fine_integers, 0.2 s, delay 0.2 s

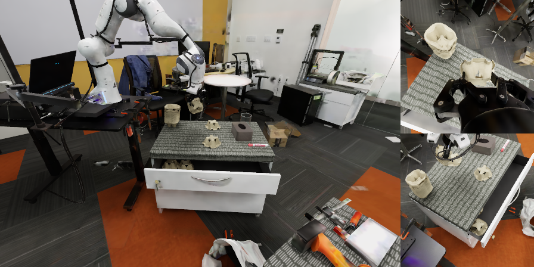R 587 67 217, -15 50 -85, 84 52 15, 73. Camera 817 -1062 598, -15 87 -47, 99 17 0
58695,6697,21707,-12669,-23919,-5371,7266

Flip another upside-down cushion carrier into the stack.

50432,9871,24933,-13183,-19720,-7844,7210
